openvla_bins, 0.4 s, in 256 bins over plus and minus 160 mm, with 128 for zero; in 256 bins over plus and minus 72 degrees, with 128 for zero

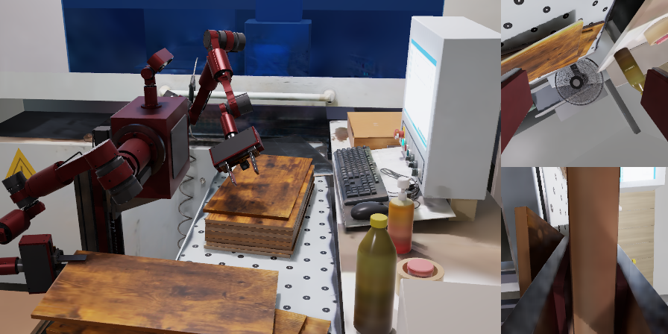R -453 255 1480, 100 -4 8, 0 -91 -42, 14. L -17 25 1651, 25 73 -64, 88 -45 -18, 68. Camera 827, 0 -94 -34

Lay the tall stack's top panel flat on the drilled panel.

142 137 135 123 144 134 0 150 90 179 122 77 153 189
